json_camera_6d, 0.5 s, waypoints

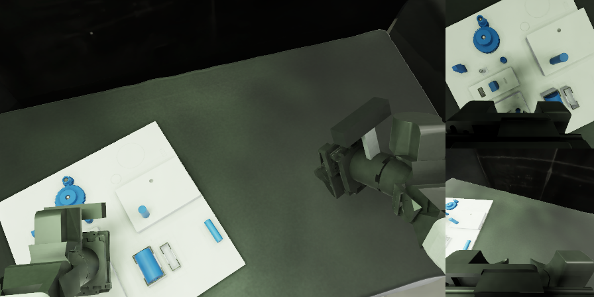R 196 34 671, -46 -27 84, 80 -54 26, 48. L -229 246 679, -3 14 99, 100 -8 4, 26. Camera 754, 0 -43 -90
{"right": {"position": [0.196, 0.034, 0.671], "rotation": [-0.385, -0.794, -0.471, 0.798, -0.543, 0.263], "gripper": 0.048}, "left": {"position": [-0.229, 0.246, 0.679], "rotation": [-0.086, -0.987, 0.133, 0.996, -0.081, 0.043], "gripper": 0.026}}

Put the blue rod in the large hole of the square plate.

{"right": {"position": [0.196, 0.036, 0.671], "rotation": [-0.381, -0.803, -0.459, 0.802, -0.534, 0.268], "gripper": 0.047}, "left": {"position": [-0.229, 0.235, 0.657], "rotation": [-0.086, -0.995, 0.054, 0.996, -0.084, 0.039], "gripper": 0.023}}
